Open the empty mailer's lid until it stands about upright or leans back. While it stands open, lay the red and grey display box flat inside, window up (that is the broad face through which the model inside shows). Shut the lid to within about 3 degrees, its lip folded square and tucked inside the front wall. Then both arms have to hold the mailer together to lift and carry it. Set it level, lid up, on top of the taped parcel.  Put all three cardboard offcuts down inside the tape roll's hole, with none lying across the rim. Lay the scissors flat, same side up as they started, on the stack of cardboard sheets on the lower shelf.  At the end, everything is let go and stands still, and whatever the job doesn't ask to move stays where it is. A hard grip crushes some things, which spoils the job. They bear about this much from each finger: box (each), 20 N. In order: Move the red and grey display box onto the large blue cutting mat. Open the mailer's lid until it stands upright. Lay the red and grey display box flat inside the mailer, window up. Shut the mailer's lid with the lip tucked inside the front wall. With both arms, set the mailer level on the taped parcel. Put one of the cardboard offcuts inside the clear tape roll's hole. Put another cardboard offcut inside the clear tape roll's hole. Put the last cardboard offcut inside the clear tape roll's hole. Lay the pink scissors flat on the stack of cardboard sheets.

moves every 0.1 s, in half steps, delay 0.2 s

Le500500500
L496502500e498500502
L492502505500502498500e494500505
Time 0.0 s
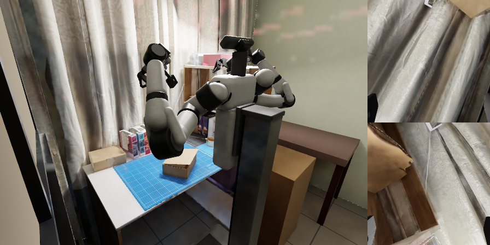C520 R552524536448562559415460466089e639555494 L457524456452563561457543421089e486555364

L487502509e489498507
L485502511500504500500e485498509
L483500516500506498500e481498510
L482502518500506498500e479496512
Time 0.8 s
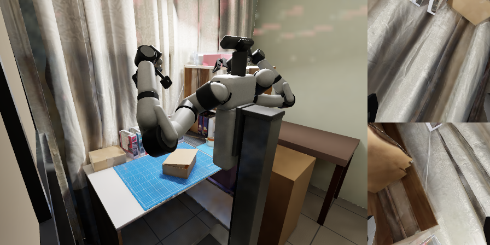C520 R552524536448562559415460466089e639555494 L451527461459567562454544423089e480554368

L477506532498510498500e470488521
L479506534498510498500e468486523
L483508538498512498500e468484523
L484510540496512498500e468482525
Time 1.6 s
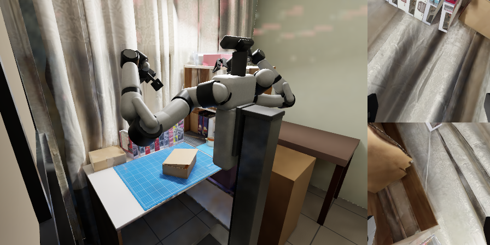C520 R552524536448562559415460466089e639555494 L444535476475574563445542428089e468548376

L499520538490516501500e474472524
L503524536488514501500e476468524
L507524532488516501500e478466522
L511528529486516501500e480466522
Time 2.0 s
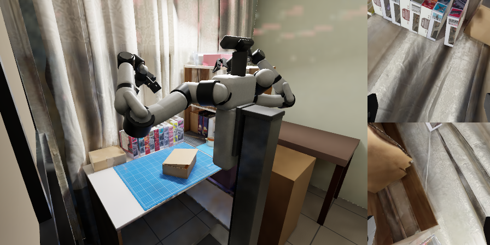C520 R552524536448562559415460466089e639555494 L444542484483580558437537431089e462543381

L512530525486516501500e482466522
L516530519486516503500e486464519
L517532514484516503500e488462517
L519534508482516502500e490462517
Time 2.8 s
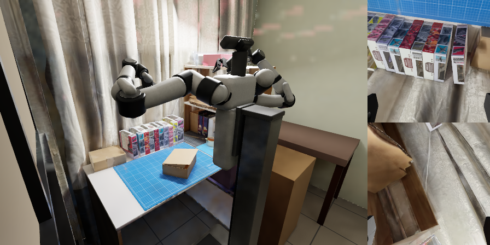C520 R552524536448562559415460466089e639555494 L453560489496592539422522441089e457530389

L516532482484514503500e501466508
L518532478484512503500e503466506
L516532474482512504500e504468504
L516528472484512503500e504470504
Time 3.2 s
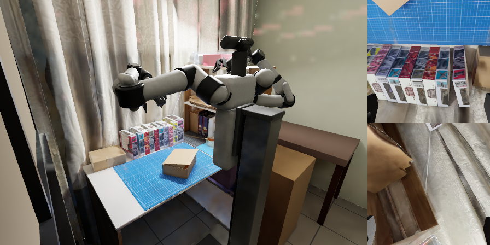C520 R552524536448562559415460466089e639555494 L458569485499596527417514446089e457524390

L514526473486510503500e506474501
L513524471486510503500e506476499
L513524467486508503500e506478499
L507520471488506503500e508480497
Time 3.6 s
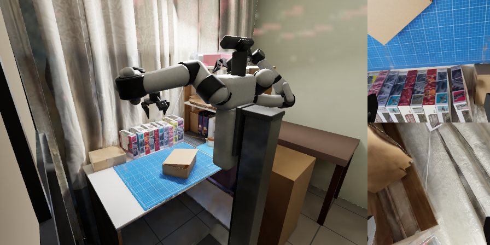C520 R552524536448562559415460466089e639555494 L463577479500599515412507452089e458519391

L507518471490508503500e508480499
L508514475492508503500e506484499
L504510480492504503500e506486499
L504510482492504501500e504490500
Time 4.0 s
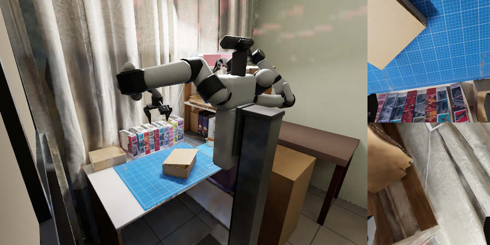C520 R552524536448562559415460466089e639555494 L465581473499600507410502456089e459516391

L501506488e502494500
L496502496e502496500
Le500498500
hold
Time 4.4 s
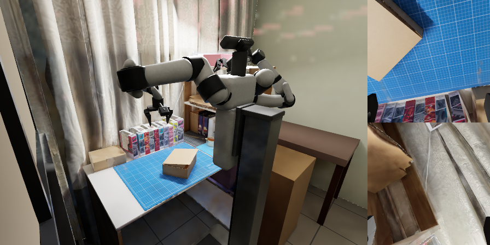C520 R552524536448562559415460466089e639555494 L466583470499600503409500458089e460514391

hold
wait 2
L500518500502496498494
L502540500504490496494
L506564497505484489482
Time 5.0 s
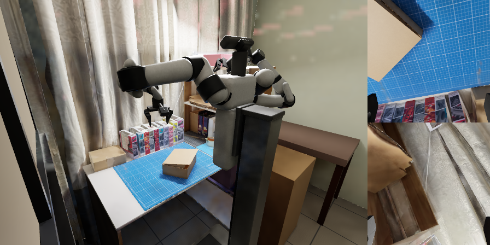C520 R552524536448562559415460466089e639555494 L465583470499600504410501457087e460515390

L508574497509482487485
L506578497509482487493
L508554495503488492500
L508554497505488491485
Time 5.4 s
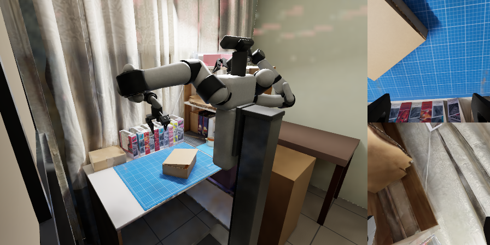C520 R552524536448562559415460466089e639555494 L466597470505599510416510447067e460518388

L506562503509484491485
L508580495507482487492
L510558495503488490500
L506556497505486489486e500518504
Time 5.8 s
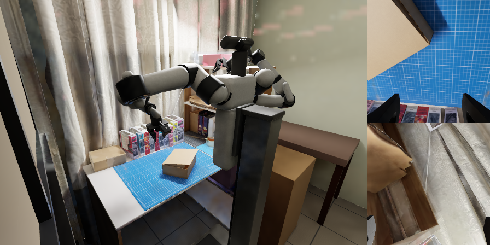C520 R552524536448562559415460466089e639555494 L467608471510598516422518440051e460523387

L504566504509482489486e500524504
L502574504509482489492
L505552508507488491500
L508556503505486489485
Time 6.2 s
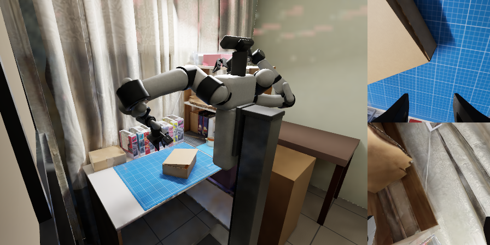C520 R552524536448562559415460466089e639555494 L467620470514597522430525433037e460528386

L509566505509484489485
L508578501509482487492
L512558499505486489500
L510554503505486491487
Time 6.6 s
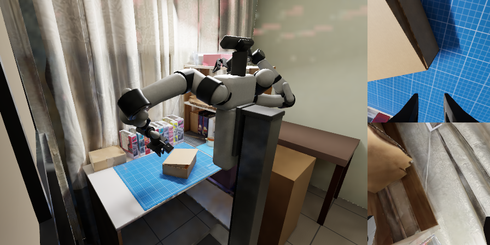C520 R552524536448562559415460466089e639555494 L467633470518594528439533428021e460535387

L507554507507486491487
L508558501507488491494
L508546503505490491500
L505536506505490493500
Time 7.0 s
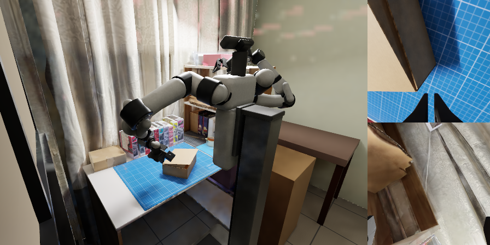C520 R552524536448562559415460466089e639555494 L468643470520592533447539424005e461542387

L503524506504492496500
L504520504504496496495
L503518506504496498495
L502520504502494498500
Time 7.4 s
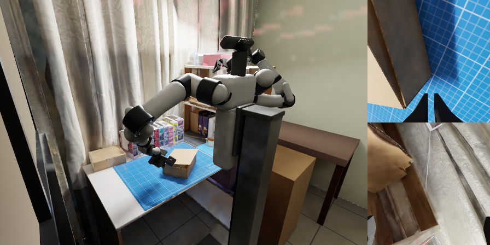C520 R552524536448562559415460466089e639555494 L469648470522591536452542423000e462547387

L504518504502494496500
L504518504504496496500
L503516506504496498500
L504514504
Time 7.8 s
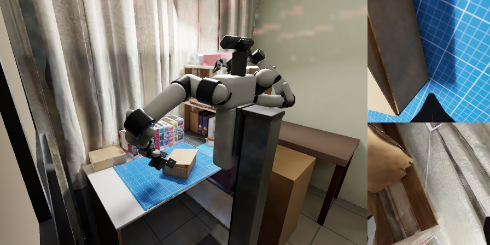C520 R552524536448562559415460466089e639555494 L469652470522590538455544422000e463550387

L503508506
L500504504
L500502504
L500504504
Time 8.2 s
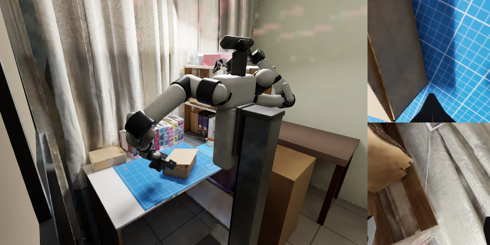C520 R552524536448562559415460466089e639555494 L469653470522589539456545422000e463551387

L500504504
L500502504
hold
hold
hold
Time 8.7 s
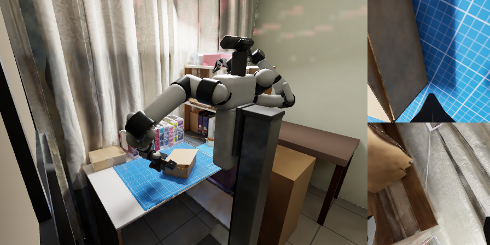C520 R552524536448562559415460466089e639555494 L469653470522589539456545422000e464553388

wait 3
L503508508
L505516514
L511532527
L513542535
L510532543
L504518548
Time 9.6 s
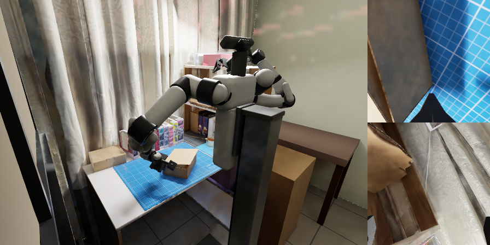C520 R552524536448562559415460466089e639555494 L469658476521589540457546422000e465558391

L490506549
L483498552
L485494554
L489496553
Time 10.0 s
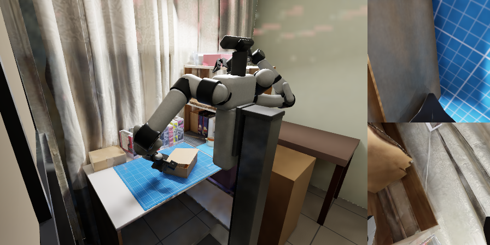C520 R552524536448562559415460466089e639555494 L469661485522589540458546422000e467566397

L491496553
L491496553
L491496553
L495496553
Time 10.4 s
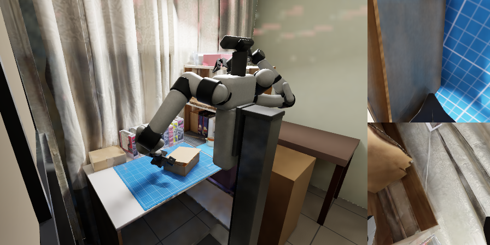C520 R552524536448562559415460466089e639555494 L466661495522589540458546422000e467569405

L494492541
L491488529
L474468496
L461450473498500504500
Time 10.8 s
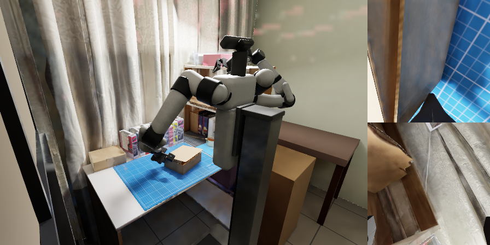C520 R552524536448562559415460466089e639555494 L465660503523589541457546422000e467570410

L459418466499500510500
L459400466499500514500
L465390473499502514500
L467396469497502514500
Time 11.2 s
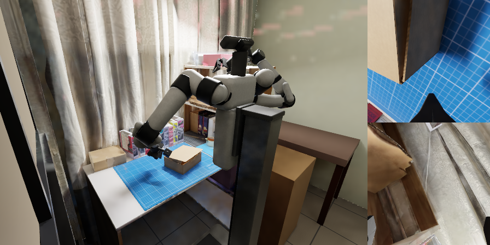C520 R552524536448562559415460466089e639555494 L459646500519589542456546423000e463562405

L476424474497500512500
L480446480497500508500
L493478485
L499494490
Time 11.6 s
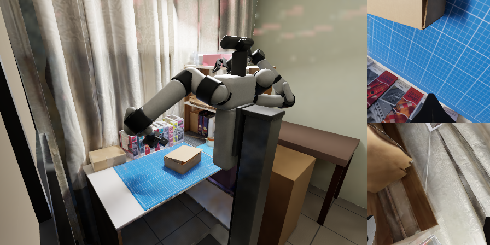C520 R552524536448562559415460466089e639555494 L454629496512590542453543423000e459550398

L503498494
L503500494
L503500494
L504498496
L502498498
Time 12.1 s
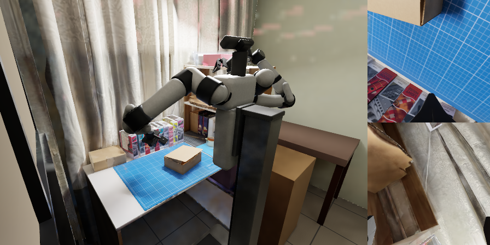C520 R552524536448562559415460466089e639555494 L454629496512590542453542423000e459548397

hold
hold
hold
L490502505501500508514
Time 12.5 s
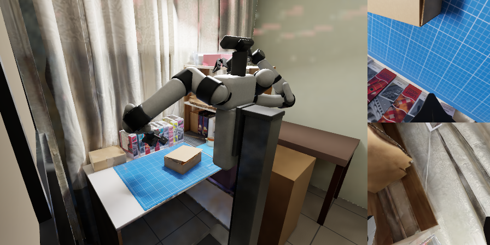C520 R552524536448562559415460466089e639555494 L454628495512590541452541422000e459548397

L483502512503500514507
L464504525505500528512
L453506536505500536506
L454506546508500539515
L456506546508500539511
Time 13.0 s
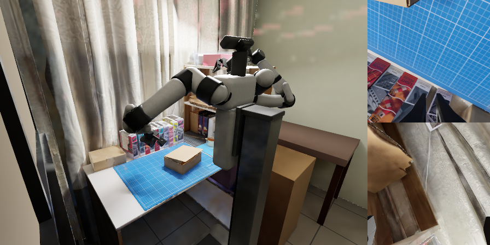C520 R552524536448562559415460466089e639555494 L446629498495591542445533423012e459550398

L458508542507500537517
L458510542507500537512
L453510540505498538516
L459512536505498534511
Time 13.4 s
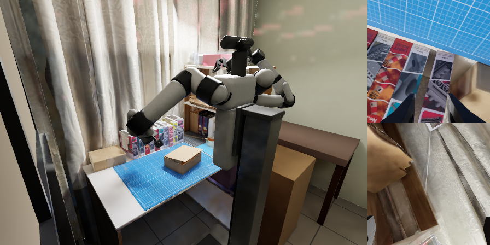C520 R552524536448562559415460466089e639555494 L436629507471583547437520425032e460555402

L474508526504498522506
L480508522504498518512
L478508520504500518511
L480508518503500516506
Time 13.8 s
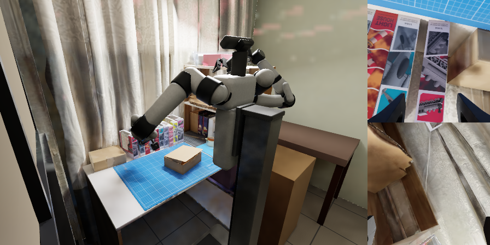C520 R552524536448562559415460466089e639555494 L430630513455575549434509425047e462560406

L485508515503500514500
L489506515503500512500
L495506511501500506500
L495506509501500506505
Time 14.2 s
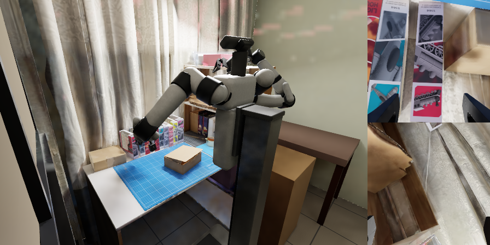C520 R552524536448562559415460466089e639555494 L425630515447569550434503425052e463562408

L491504511503500508505
L489504513503500510500
L493504511503500508500
L499504508
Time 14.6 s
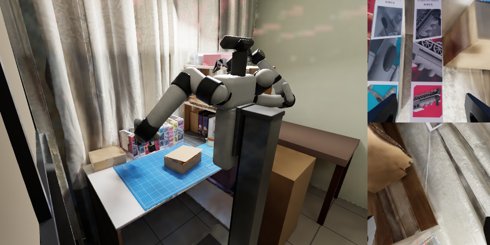C520 R552524536448562559415460466089e639555494 L423631517443566550434500425056e463564410

L500504504
L500504502
hold
hold
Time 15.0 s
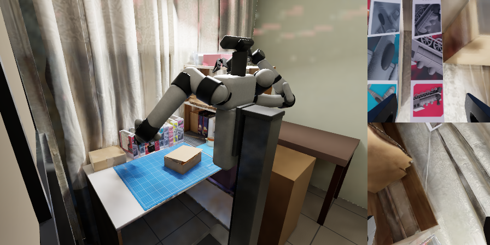C520 R552524536448562559415460466089e639555494 L423631517442565550434499425056e464564411

L502502502
hold
hold
hold
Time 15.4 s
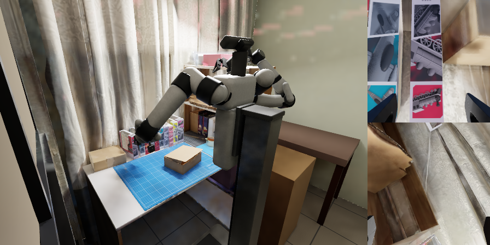C520 R552524536448562559415460466089e639555494 L423631517442564550434500425056e464565411

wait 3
L491504507
L483506514
L468510527
L453506540
L459498540
L473494535
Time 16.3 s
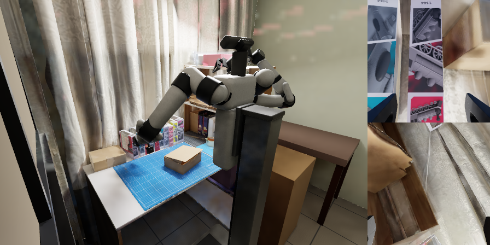C520 R552524536448562559415460466089e639555494 L417635521442565550434499425056e465566416

L480496522
L477496512
L478496498e491478513
L479494490e488474503
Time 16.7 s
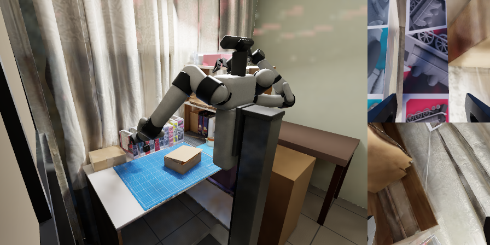C520 R552524536448562559415460466089e639555494 L413635525443564550434500425056e465566423

L477490494
L467494491
L464496505
L468494519
